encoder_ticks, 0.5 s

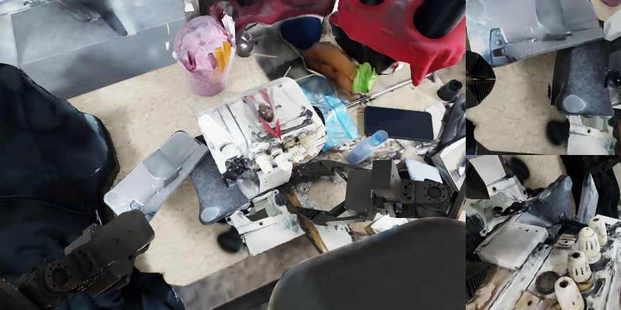R joints 57 -47 -17 -158 -26 29 21, 253 -118 57, 51 70 -49, 81 -59 0, 73. L joints -79 94 -72 -160 57 61 -26, 280 199 95, 25 -38 -89, -96 -19 -19, 0. Camera 149 74 698, 33 -14 -93, -39 -92 0
2696,1508,1859,252,1752,2382,2285,73,1145,3118,1223,231,2699,2741,1746,0

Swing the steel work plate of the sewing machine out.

2608,1483,1923,277,1732,2412,2256,74,1082,3081,1287,228,2827,2816,1765,30
